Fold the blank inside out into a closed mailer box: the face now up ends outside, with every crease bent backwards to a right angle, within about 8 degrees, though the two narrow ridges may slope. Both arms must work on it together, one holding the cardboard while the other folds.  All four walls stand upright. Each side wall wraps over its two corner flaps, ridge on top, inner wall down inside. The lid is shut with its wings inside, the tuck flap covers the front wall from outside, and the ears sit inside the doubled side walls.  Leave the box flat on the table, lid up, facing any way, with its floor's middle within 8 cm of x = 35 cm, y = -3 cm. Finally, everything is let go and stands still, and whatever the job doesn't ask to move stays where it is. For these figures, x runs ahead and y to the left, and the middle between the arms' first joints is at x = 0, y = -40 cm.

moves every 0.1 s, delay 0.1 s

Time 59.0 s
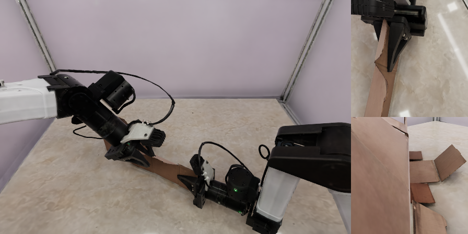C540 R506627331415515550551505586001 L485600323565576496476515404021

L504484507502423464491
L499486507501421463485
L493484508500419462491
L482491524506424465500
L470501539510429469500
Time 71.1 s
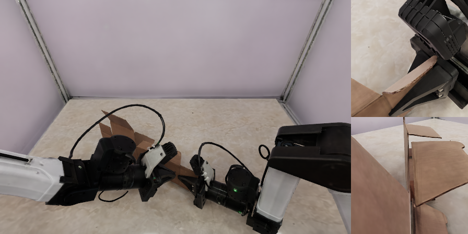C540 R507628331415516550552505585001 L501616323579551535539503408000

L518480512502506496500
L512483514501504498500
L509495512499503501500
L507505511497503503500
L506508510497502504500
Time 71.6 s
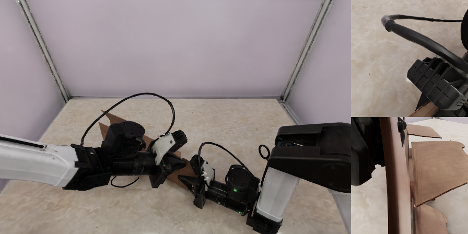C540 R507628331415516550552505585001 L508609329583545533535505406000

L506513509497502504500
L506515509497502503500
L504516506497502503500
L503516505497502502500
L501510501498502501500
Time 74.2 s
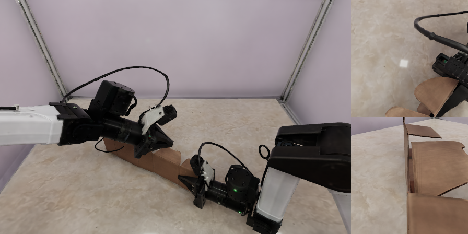C540 R507628331415516550552505585001 L498598337580556520521504402000

L497499491
L498497493
L500496494
L501498496
L501501498
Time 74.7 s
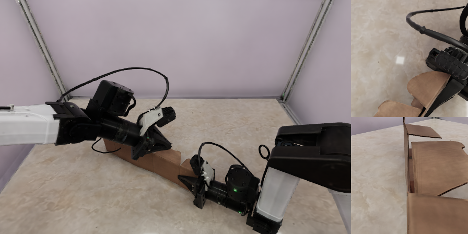C540 R507628331415516550552505585001 L498598335580557518520503402000

L500503500
L499503500
L499503500
L499503500
hold
hold
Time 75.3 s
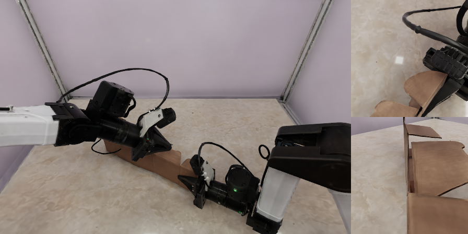C540 R507628331415516550552505585001 L498598334580558517519502402000

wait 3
L501512511499500508500
L501523521498500515500
L501535531497500523500
L498544537496499528500
L492547526497499524500
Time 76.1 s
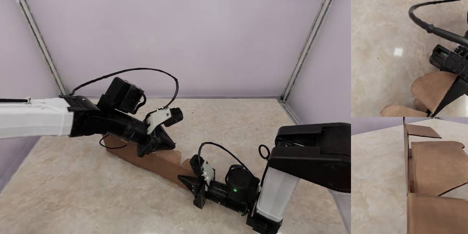C540 R507628331415516550552505585001 L501602339574565515517502402000

L487544516498499517500
L486534507499499511500
L490526506500499507500
L491523506500499506500
L492522507500498505500
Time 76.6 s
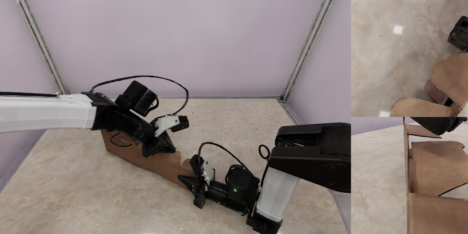C540 R507628331415516550552505585001 L500611342565575512517502401000

L493519508500498505500
L494516508500498504500
L493496506500498504500
L491477504500498504500
L486468503505508503521
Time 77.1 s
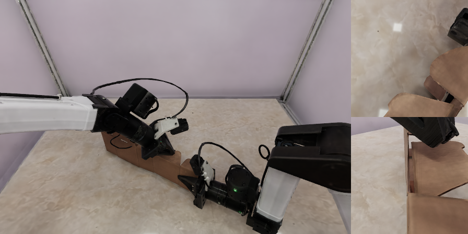C540 R507628331415516550552505585001 L499613341564576512517501401000

L482460504511518502521
L476461503516527500538
L474465499517532500522
L474468495517536500534
L476469492517538500522
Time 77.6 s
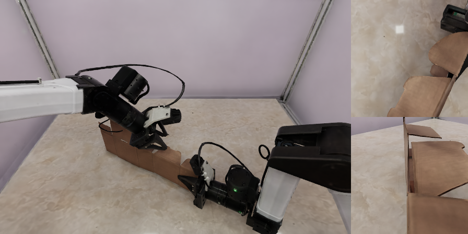C540 R507628331415516550552505585001 L493602344565576508496515401044

L476468491517539499535
L475470490517539499522
L481481489511529500513
L487491489505519501500
L492500489500511502500
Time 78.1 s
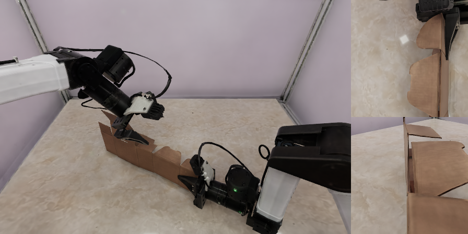C540 R507628331415516550552505585001 L486591344567574500460536415082

L495501493498506501500
L496500496498504501500
L497499498497503500500
L498500498497502500500
L499502499
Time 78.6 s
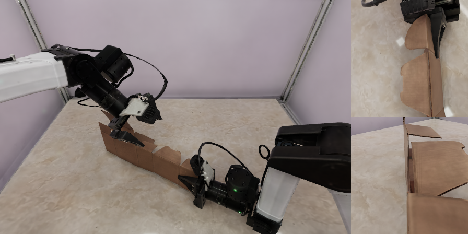C540 R507628331415516550552505585001 L485590341566575495454536419082

L499505500
L499505502
L500502502
hold
L501498501
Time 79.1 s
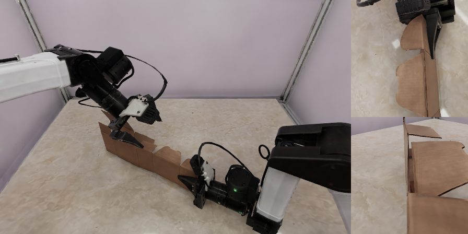C540 R507628331415516550552505585001 L485591341566575492453533418082

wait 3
L489500507
L478501514
L468502519
L463503520
L466506515
L469507512499503501500
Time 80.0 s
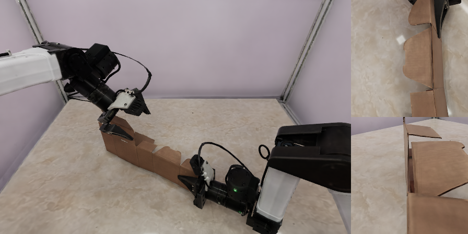C540 R507628331415516550552505585001 L475591349567574496456535417082

L470508510499504501500
L470507510499504501500
L473506508499504500483
L477505506498504500483
L486504500497503501472
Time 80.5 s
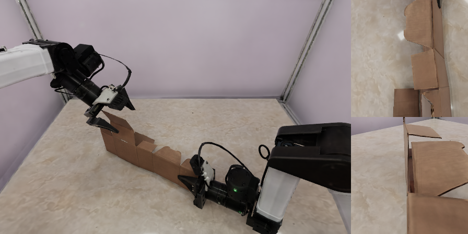C540 R507628331415516550552505585001 L463592356567575497456536418072

L494503495496503501482
L498503492495503502473
L499502492495502502483
L499503493495502502473
L499504493494501502482
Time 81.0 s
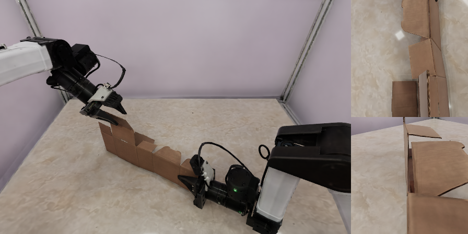C540 R507628331415516550552505585001 L460592357566575495455535418030

L499504493494501503473
L500503494494501503483
L500502495496501502493
L500501496497501502500
L500501496
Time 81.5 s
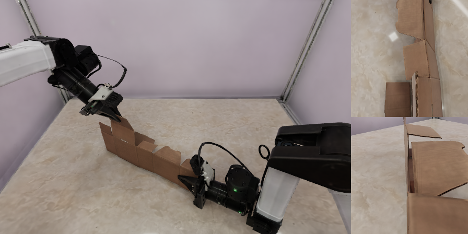C540 R507628331415516550552505585001 L460593357565576491454530417001

L500501496
L500502496
L501502497
L501502497
L501502497
L501502497
L501501497
L500501498
L500502498
L500501498
L500501498
L500501498
L500501498
L500501498
R500497495509500494500 L493504485499500500500
R500495490519500487500 L485506471498500499500
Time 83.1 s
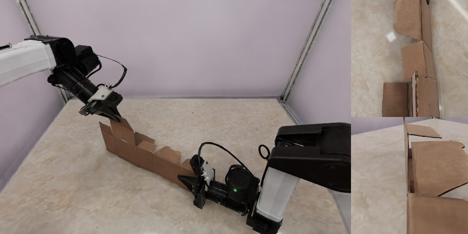C540 R507628331415516550552505586001 L460593356564576490453529416001

R500493486527499481500 L479508459497500499500
R501490484532500478500 L475510455495500498500
R504485485534499475500 L479514462496499495500
R507482487535499472500 L483513467498498491500
R509481486536498470500 L487512472501498488500
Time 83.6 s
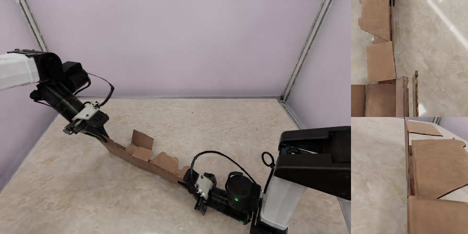C540 R507627326418518554548468582001 L452598338561577481451519415001

R508482484536497467500 L491510478504497485500
R511497481534495464500 L501514483504498484500
R517516481532495458500 L508518485503498484500
R523529485531496455500 L513523487501498486500
R526532486531497455500 L514527487500498488500
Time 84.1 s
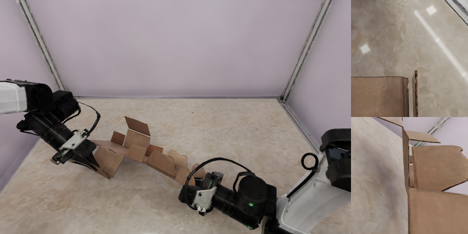C540 R508613320419508558533425557001 L449609323565571475452514413001

R526532489530497458500 L518529492500499490500
R527534491528497460500 L522530497499498492500
R527534494527497462500 L524533502498498494500
R527533494527497464500 L526536502495498495500
R521528497519499471500 L520524505497497495500
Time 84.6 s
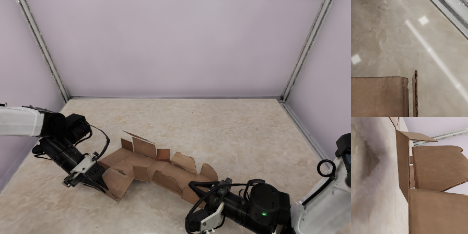C540 R514616316419512557502403523001 L454623315567567468450509414001

R516525499511501478500 L512511508500496494500
R512523501504502483500 L506500510502496494500
R512525502500503485500 L504497509502496495500
R512527501498503486500 L503497508501496495500
R512528501497504486500 L503497508501496495500
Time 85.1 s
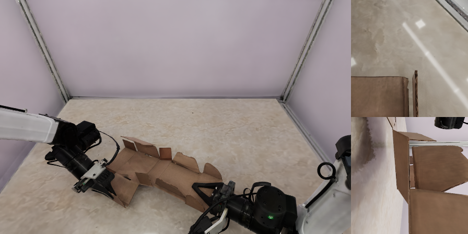C540 R516616315418510557493401507001 L458629315567566466449507414001

R511528501496503486500 L503496507501496496500
R510526501496503487500 L502496506500496497500
R508526500496502488500 L501497504500497498500
R507526500495502488500 L500497503499497499500
R505527499495501489500 L499497503
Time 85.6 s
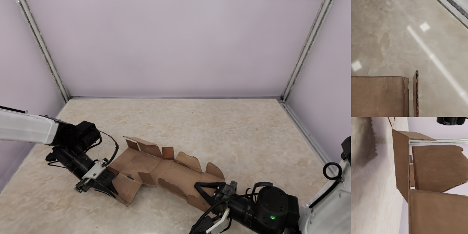C540 R518616316420512559490401506001 L459629316570564467450510414001

R504524499496501490500 L499498503
R502518498497500492500 L499498503
R501513498497499495500 L498499503
R500508498498499497500 L498499503
R500504499 L498500502
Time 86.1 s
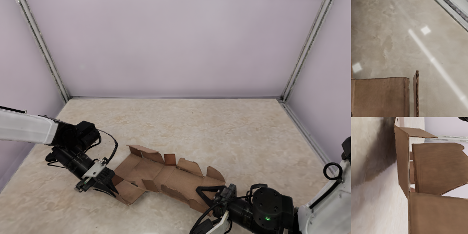C540 R519621316422520560482402509001 L459628316571562468452510413001

R499502499 L498501501
L498501501
L498502501
L498502501
L498502501
L498502501
L498502501
L498502501
L498502501
